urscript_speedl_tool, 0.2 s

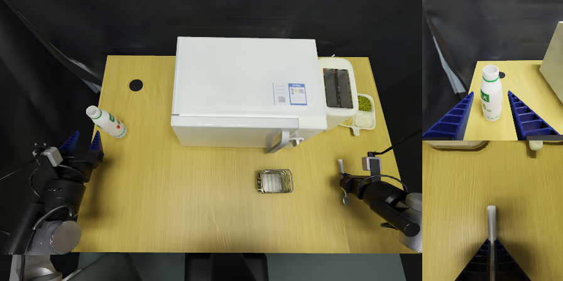R 493 731 86, 1 84 54, 100 0 -2, 8. L -365 552 184, -1 21 98, 100 0 1, 57. Camera 750, 0 96 28, 100 0 0

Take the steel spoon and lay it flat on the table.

speedl(in_tool([-0.005, -0.001, 0.002, 0.00, 0.00, 0.00]), a=5) # right
rq_move(255) # right
speedl(in_tool([0.001, -0.004, -0.004, -0.01, 0.00, 0.00]), a=5) # left
rq_move(112) # left
